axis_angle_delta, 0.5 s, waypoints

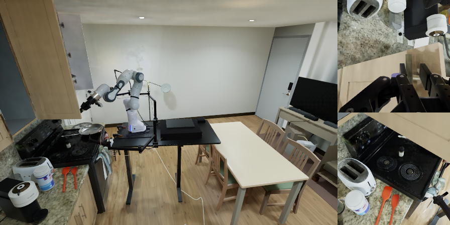R 402 363 631, 61 56 -56, -68 74 0, 26. Camera -328 1776 1212, -6 -91 -40, -100 6 0

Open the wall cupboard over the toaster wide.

position: -2.0 -4.7 1.8; rotation: 0.55 -0.73 -0.42 0.5; gripper: 4.0
